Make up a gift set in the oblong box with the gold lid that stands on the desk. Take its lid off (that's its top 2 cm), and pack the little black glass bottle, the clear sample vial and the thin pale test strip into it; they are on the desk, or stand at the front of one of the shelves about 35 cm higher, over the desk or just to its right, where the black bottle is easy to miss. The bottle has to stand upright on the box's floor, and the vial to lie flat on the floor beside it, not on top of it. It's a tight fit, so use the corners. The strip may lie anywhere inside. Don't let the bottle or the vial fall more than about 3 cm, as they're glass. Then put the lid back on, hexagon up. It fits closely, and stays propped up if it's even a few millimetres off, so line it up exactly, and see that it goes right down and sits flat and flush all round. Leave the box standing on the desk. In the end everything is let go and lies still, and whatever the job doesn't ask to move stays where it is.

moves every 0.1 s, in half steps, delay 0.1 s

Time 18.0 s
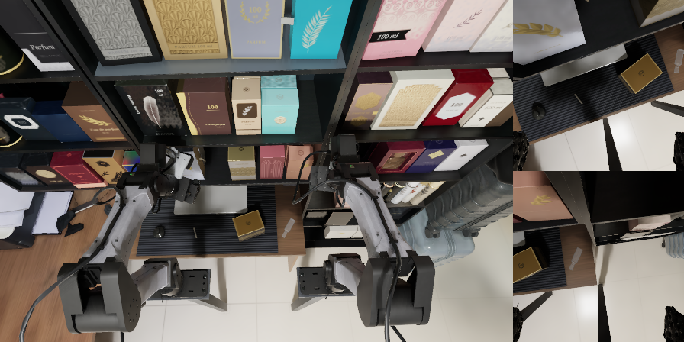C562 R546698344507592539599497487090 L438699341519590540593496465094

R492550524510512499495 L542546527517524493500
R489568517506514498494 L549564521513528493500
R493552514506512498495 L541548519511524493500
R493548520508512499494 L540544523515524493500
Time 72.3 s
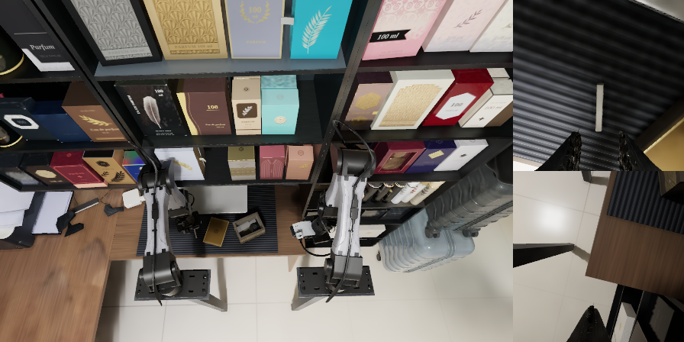C562 R538780327467594492474499597000 L417818345501600501594498535027

L503502486
L503500492
L502500496
L502500496
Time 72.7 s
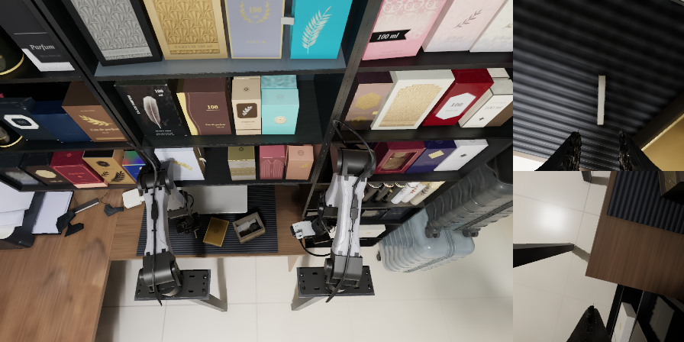C562 R538780327467594492474499597000 L417818344503600500593498535027

L500500496
L500500496
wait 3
L500520498
L500536498500502502500
L502544496
L497538510
L494526522506502502500
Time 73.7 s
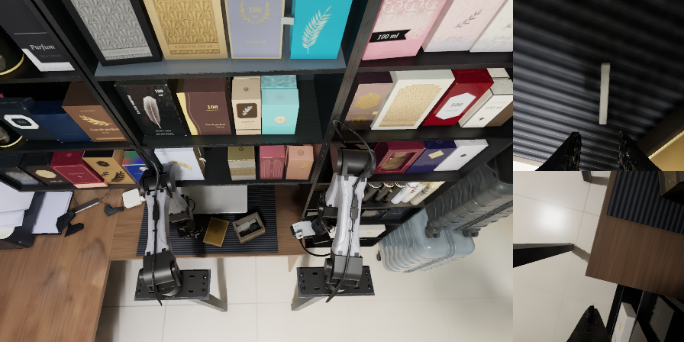C562 R538780327467594492474499597000 L418823340503600497594498535027

L494522528506502502500
L494520522
L497516518
L497514514
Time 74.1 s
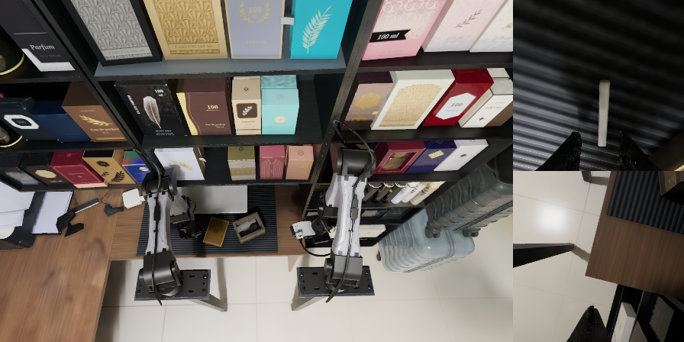C562 R538780327467594492474499597000 L418828342503600499594498535027

L497514514
L497516516
L497512516
L497506514
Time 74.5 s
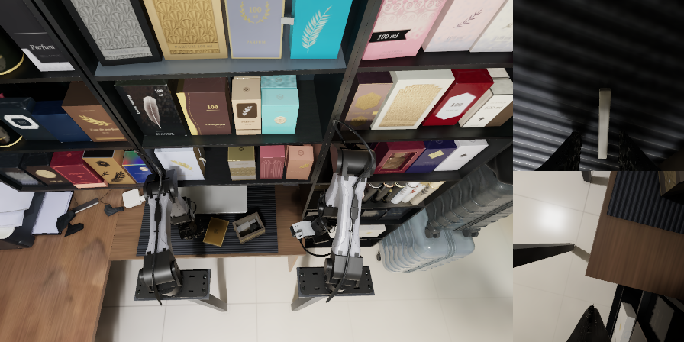C562 R538780327467594492474499597000 L418830341503600498594498535027

L497504514
L497504514
L497504514
L497504514
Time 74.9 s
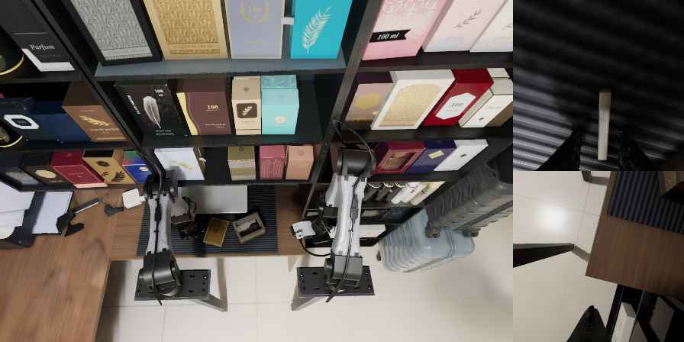C562 R538780327467594492474499597000 L418830342503600498594498535027

L497504514506500502500
L497504514506500502500
L497504514506500502500
L497504514506500502495
L497504514506500502495
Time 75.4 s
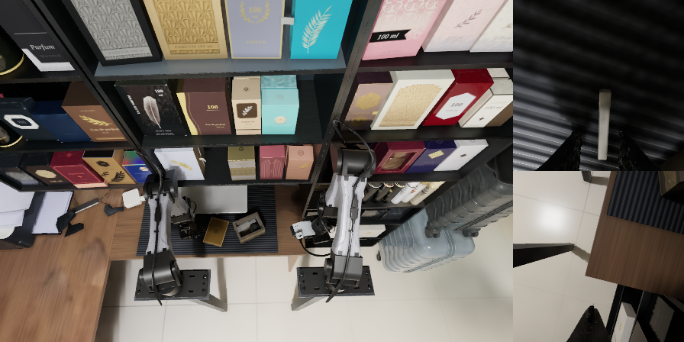C562 R538780327467594492474499597000 L418830342504600498594497535025

L497504514506500502494
L495504514506500504494
L497504512506500504494
L497504512506500504494
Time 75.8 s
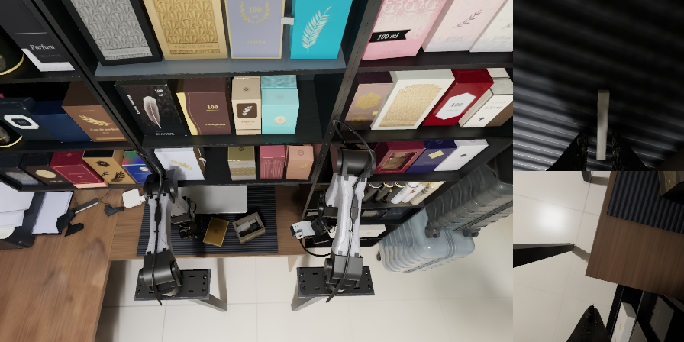C562 R538780327467594492474499597000 L418830342503600498594497535018

L495504512506500502494
L495504510506500502495
L495504510504500502495
L497500510504500502495
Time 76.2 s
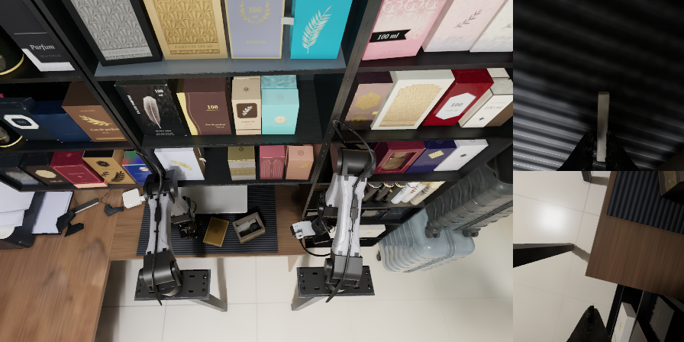C562 R538780327467594492474499597000 L418830342503600498594498535008

L497500510504500502495
L497500510504500502495
L497500510
L497500508
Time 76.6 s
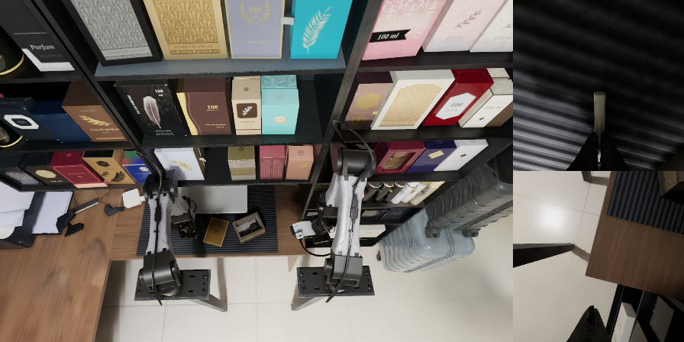C562 R538780327467594492474499597000 L418830342503600498594498535005

L497500510
L497500508504500502507
L497500510
L497500508
L497500508
L498500506
L498500506
L498500504
L498500506
L495494520506500502500
L490486531508500503500
L500458528508500503500
L510430523508502503500
L541408519514504505500
L569396523518506505500
L577410542524506506500
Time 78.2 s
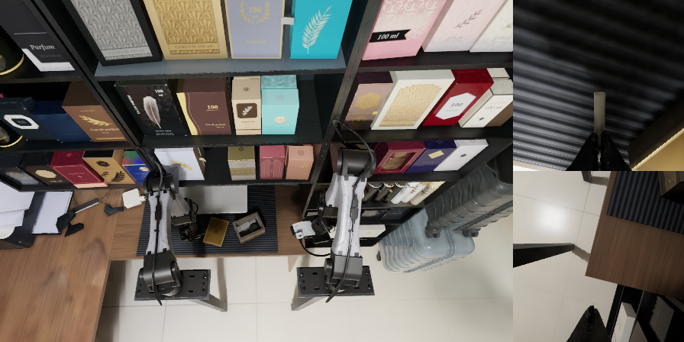C562 R538780327467594492474499597000 L424822337503600498595498530005

L577424550526502506500
L566434553526496506500
L567438551524494504500
L571438551522494504500
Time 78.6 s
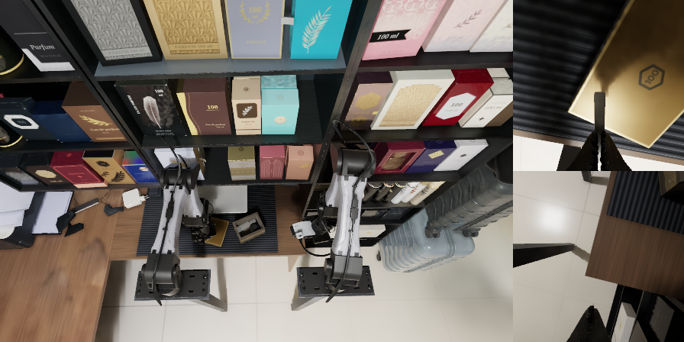C562 R538780327467594492474499597000 L436815336502600503597497524005

L571440551522494504500
L575442549522494504500
L577442550520494503500
L577446548520494503500
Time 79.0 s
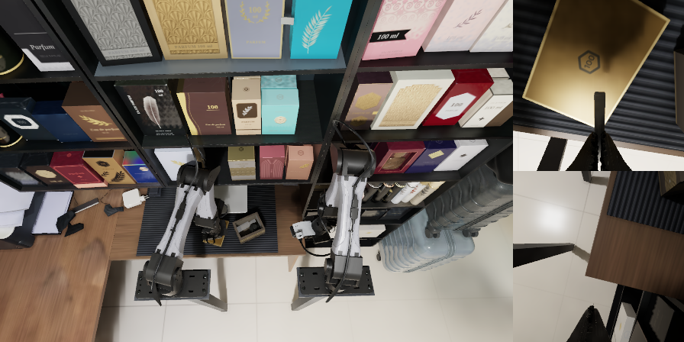C562 R538780327467594492474499597000 L448810337502600508598496520005

L581448550518494503500
L583448550518494503500
L581452550518494503500
L551458542512492505500
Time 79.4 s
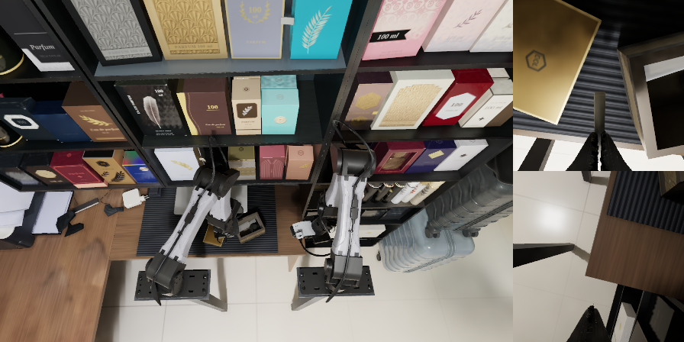C562 R538780327467594492474499597000 L461807338502599514599495516005

L545470541510492507500
L541478537508492507500
L542482535507494509500
L538488527506496506500
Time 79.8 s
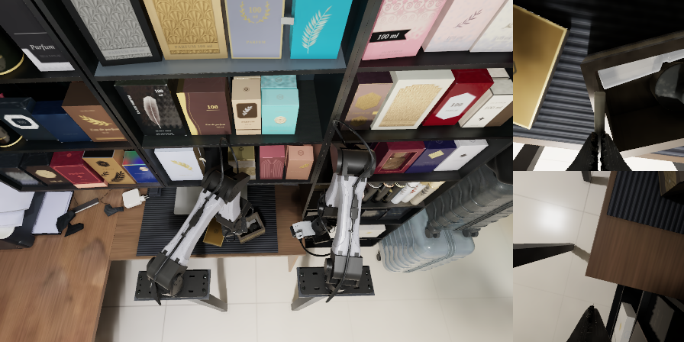C562 R538780327467594492474499597000 L470806342502598519599495515005

L523494522503494508500
L511498517501494508500
L503502510499494510500
L500506500497496510500
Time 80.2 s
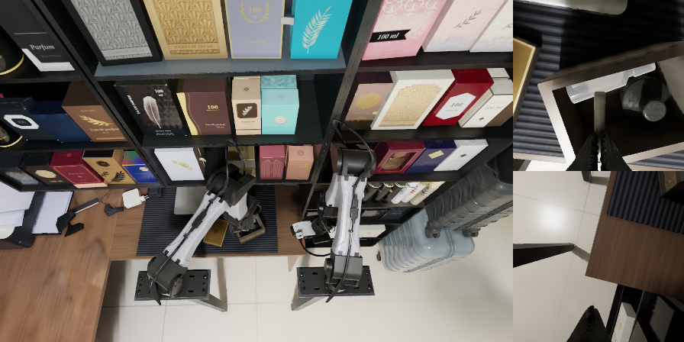C562 R538780327467594492474499597000 L476806346503598522599494515005

L498508496497496510500
L498508498497496510500
L500506500499496510500
L498502502499496510500
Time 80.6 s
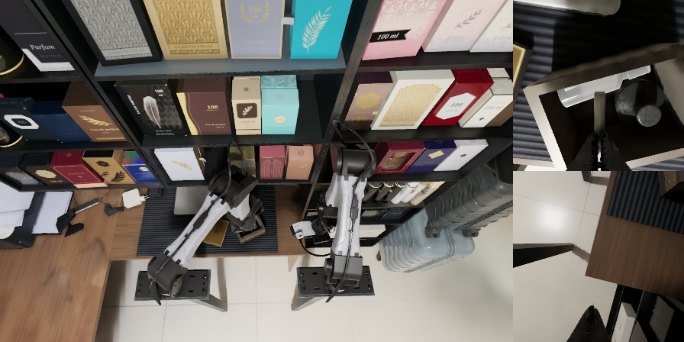C562 R538780327467594492474499597000 L477808347502598521599495514005

L494498500499494508500
L488496497499494508500
L486496497499494508500
L488496497499496508500
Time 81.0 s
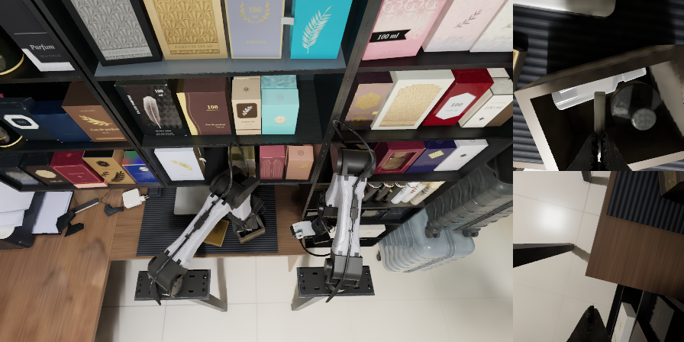C562 R538780327467594492474499597000 L478808347502598522599495514005

L488496495497496508500
L490496495497496508500
L494496498500496506500
L498496502
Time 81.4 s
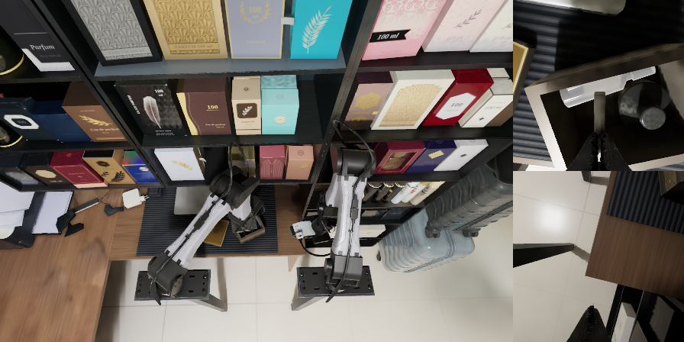C562 R538780327467594492474499597000 L476809346498598520599498516005

L504494506
L504496506
L506496506
L506496506
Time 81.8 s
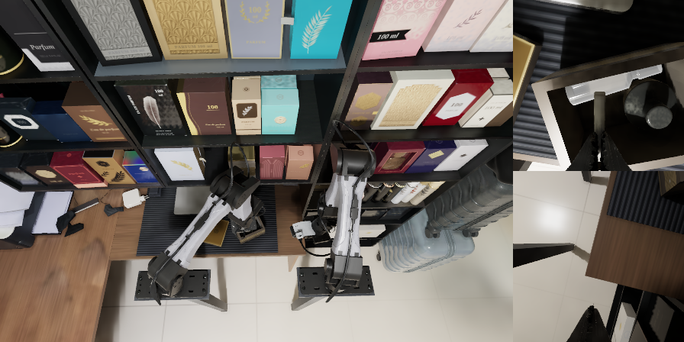C562 R538780327467594492474499597000 L476809346497598521599499517005

L506496506
L506496506
L506496506
L506496506
L506496506
L506496506
L506496506
L504496506
L504496504
L504496504
L504496504
L504496504
L506514500500504498500
L510532495
L508550495
L497570480496504502500
L479578460492502505500
L471574454490502505500
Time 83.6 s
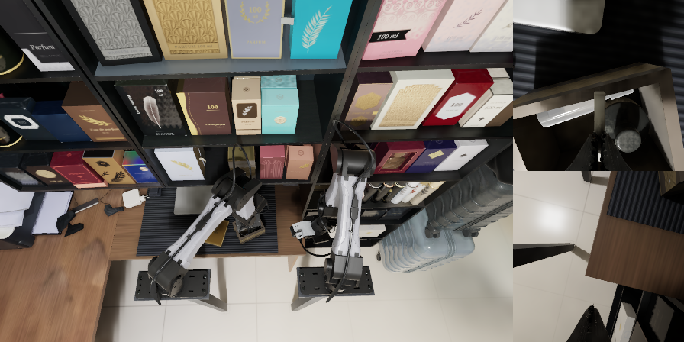C562 R538780327467594492474499597000 L480813350500597525599496515005

L473554460490502505500
L478538466492502503500
L478534466492502503514
L478534466492502503508
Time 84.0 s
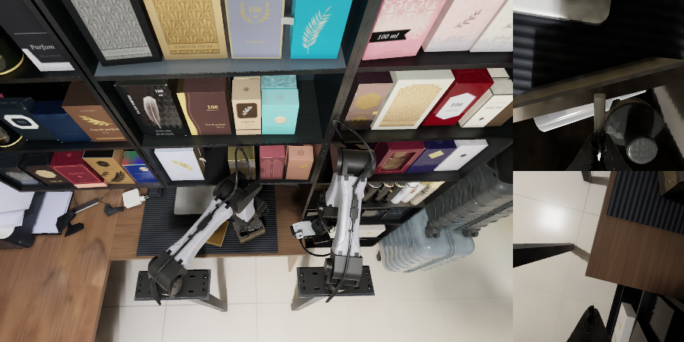C562 R538780327467594492474499597000 L480816349499597524599497515009

L476532466492502503500
L476532464492502503500
L476528466492502503500
L487516479
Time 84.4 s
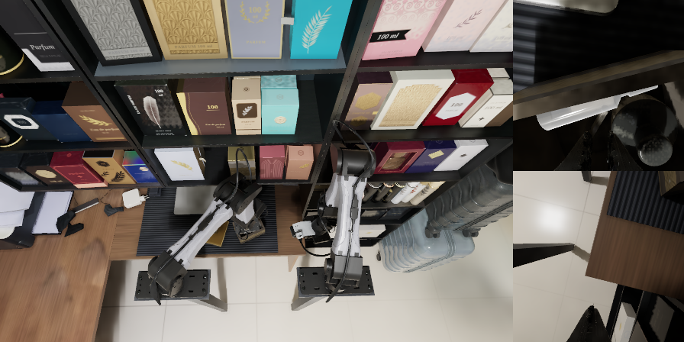C562 R538780327467594492474499597000 L477819346497598521599499515013

L498504494
L506498502
L506496504
L513488513504500496500
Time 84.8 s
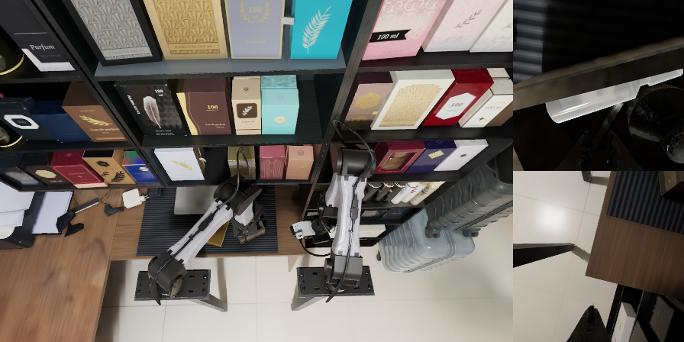C562 R538780327467594492474499597000 L476820345497598520599500514013

L520480524506500494500
L516450523506498496500
L514418525506496494500
L490394531514504495500
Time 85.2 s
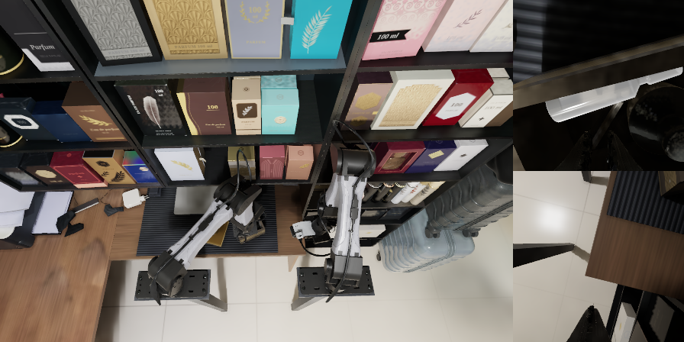C562 R538780327467594492474499597000 L476817343496598519599501514013

L469386544523510494500
L447420540527516494527
L434454531526520496527
L440476524526522498514
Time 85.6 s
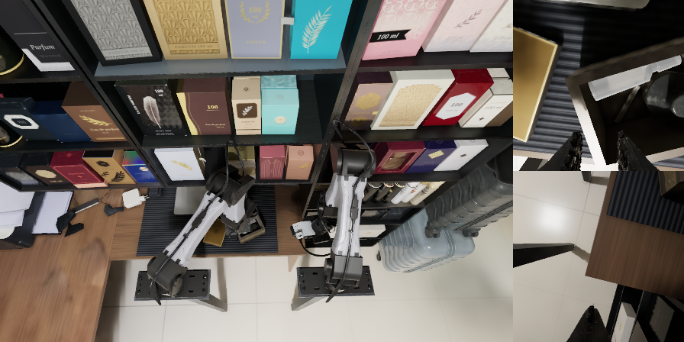C562 R538780327467594492474499597000 L466806343498597524600499510039

L442484526530528496540
L436492528534530496540
L428500521532532496525
L433522513532534496515
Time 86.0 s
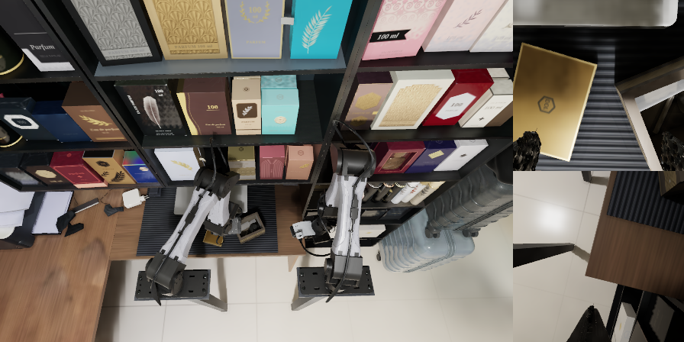C562 R538780327467594492474499597000 L454806344501594534600499499081

L451532517532536494513
L468536524534536494506
L486522531530530494500
L499512546533526492500
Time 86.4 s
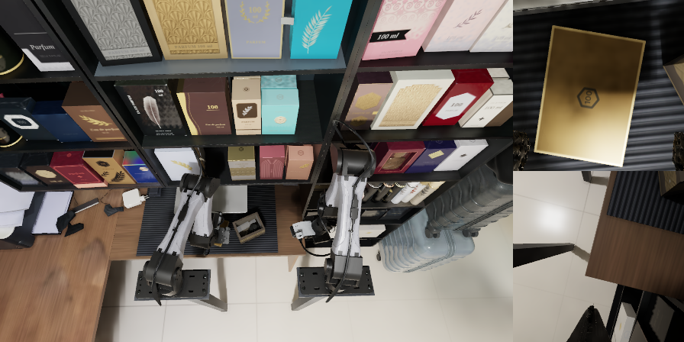C562 R538780327467594492474499597000 L443815339507591540599498486093

L505508546528520494500
L504512534523516494500
L501512520516512495500
L501508516514510495500
